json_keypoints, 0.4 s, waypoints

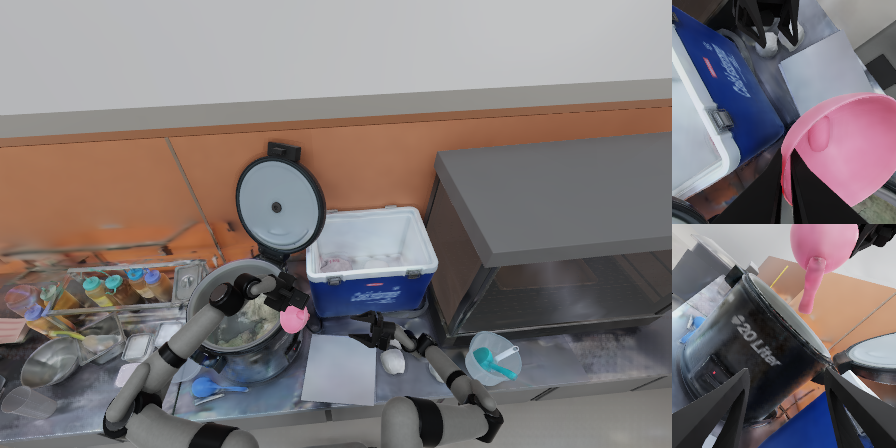R 404 -104 328, 12 99 12, 67 -17 72, 56. L 428 59 476, 5 -51 -86, -80 50 -35, 5. Camera -40 -38 1305, 68 -3 -73, -6 -100 -2
{"right": {"points": [390.0, -222.7, 314.0, 378.8, -98.1, 300.5, 430.1, -110.7, 355.2]}, "left": {"points": [421.7, 120.4, 578.8, 418.0, 65.0, 471.6, 438.2, 52.4, 480.5]}}

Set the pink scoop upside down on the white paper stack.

{"right": {"points": [374.3, -167.6, 304.5, 365.1, -46.2, 336.4, 417.3, -77.6, 381.1]}, "left": {"points": [396.0, 54.0, 575.8, 380.8, -9.0, 474.3, 394.7, -21.3, 481.8]}}
